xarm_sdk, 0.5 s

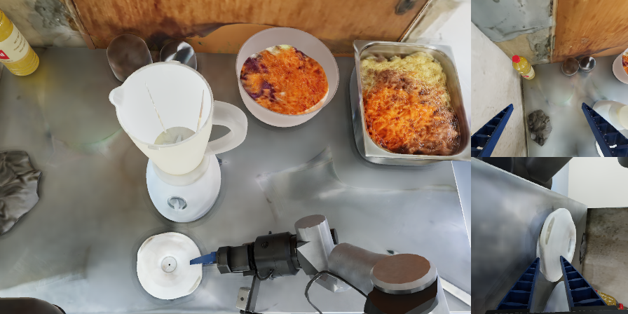R 211 -169 26, -7 87 -50, -3 49 87, 31. L 537 219 506, 57 -8 -82, -14 -99 0, 101. Camera 156 -211 873, 35 -5 -94, -1 -100 5
right.set_servo_cartesian([211.0, -169.0, 26.5, 119.7, -0.3, -175.8])
right.set_gripper_position(261)
left.set_servo_cartesian([537.3, 218.8, 506.4, 179.9, -35.2, -7.9])
left.set_gripper_position(850)

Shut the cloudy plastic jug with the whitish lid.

right.set_servo_cartesian([212.6, -167.7, 27.4, 119.6, 0.0, -175.8])
right.set_gripper_position(219)
